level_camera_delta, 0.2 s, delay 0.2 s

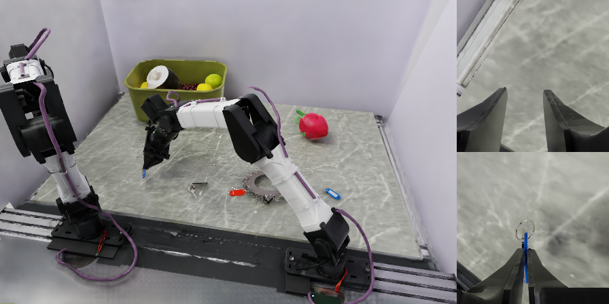R -259 650 752, -54 80 28, 84 51 17, 4. L -515 518 790, -23 79 57, 91 -3 42, 30. Camera 705, 0 62 78, 100 0 0

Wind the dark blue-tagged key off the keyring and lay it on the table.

R479507510505506502496 L497497499500498502499
